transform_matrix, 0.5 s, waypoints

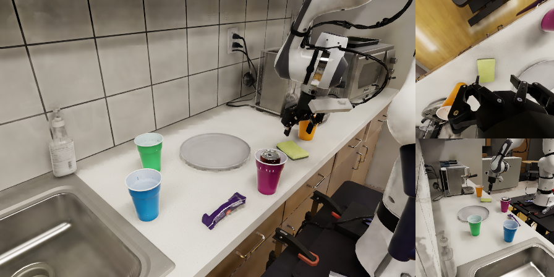R 383 -309 220, 19 -3 -98, 46 88 6, 86. Camera 5 545 654, 61 -65 -46, -73 -69 0
matrix: -0.864 0.465 0.192 0.383 0.468 0.883 -0.032 -0.309 -0.184 0.062 -0.981 0.220; gripper: 0.086

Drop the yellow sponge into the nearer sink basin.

matrix: -0.868 0.440 0.231 0.385 0.425 0.898 -0.115 -0.327 -0.258 -0.001 -0.966 0.212; gripper: 0.087
